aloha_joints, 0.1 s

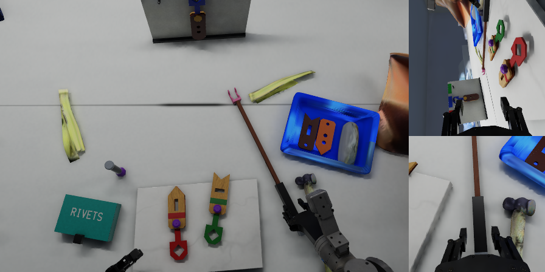R joints 37 61 -59 -102 77 35 -18, 507 -219 57, 62 26 -74, 39 -92 0, 39. L joints -61 81 115 -109 33 -5 39, 382 189 121, 66 -74 -14, -10 10 -99, 59. Camera 451 8 864, 30 3 -95, 2 -100 -2
[-1.071, 1.416, 2.011, -1.900, 0.582, -0.093, 0.676, 0.81, 0.647, 1.061, -1.036, -1.784, 1.345, 0.613, -0.319, 0.54]

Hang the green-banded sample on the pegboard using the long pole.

[-0.921, 1.329, 2.062, -2.126, 0.236, 0.173, 0.783, 0.81, 0.647, 1.061, -1.037, -1.784, 1.345, 0.612, -0.318, 0.56]
